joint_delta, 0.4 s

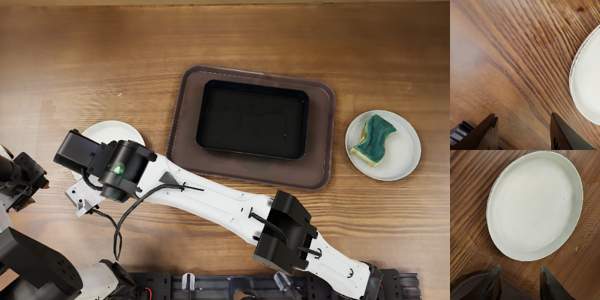R joints 67 135 133 -63 9 -66, 236 251 152, 29 31 -90, 69 58 42, 27. L joints 40 89 68 -71 -1 -10, 197 418 133, -2 -2 -100, 77 -64 0, 36. Camera 29 29 904, 31 0 -95, -1 -100 0

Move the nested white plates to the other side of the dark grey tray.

R502488490508503502499 L500500500500500500501
